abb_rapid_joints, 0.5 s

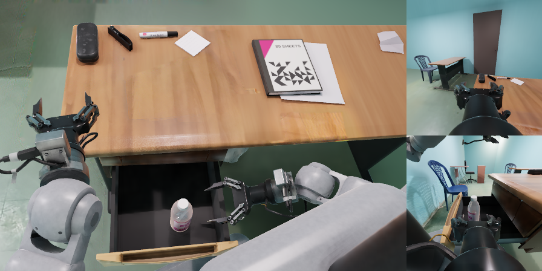R joints -89 45 14 112 11 -1 -38, 266 -50 -99, 30 83 -47, 94 -34 0, 88. L joints 61 -45 -18 -132 -56 34 -33, 540 206 184, 95 -15 -26, -15 -99 -1, 88. Camera 61 169 753, 42 -31 -86, -43 -90 11
T_ROB_R: MoveAbsJ [-89.1,44.9,13.8,112.0,10.8,-0.7,-37.6], vmax, fine, tool0;
T_ROB_R: g_MoveTo 87.8;
T_ROB_L: MoveAbsJ [61.0,-45.4,-18.5,-132.0,-56.5,33.9,-33.3], vmax, fine, tool0;
T_ROB_L: g_MoveTo 87.8;

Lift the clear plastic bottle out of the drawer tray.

T_ROB_R: MoveAbsJ [-81.8,52.9,6.5,107.7,4.7,-4.3,-36.8], vmax, fine, tool0;
